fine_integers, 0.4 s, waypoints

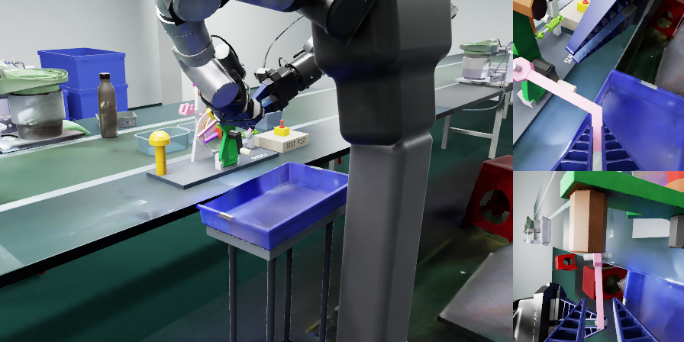R 311 78 204, 29 86 -42, 8 -46 -88, 28. L 258 132 174, 31 -79 -53, -88 -44 14, 10. Camera -569 1004 473, 64 -69 -33, -73 -68 1
31061,7768,20417,-20239,993,-3588,2772,25763,13223,17384,20154,-11369,10003,982

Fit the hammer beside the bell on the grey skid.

31485,8930,19921,-20288,845,-3603,2782,25713,13178,17358,20159,-11333,9981,0
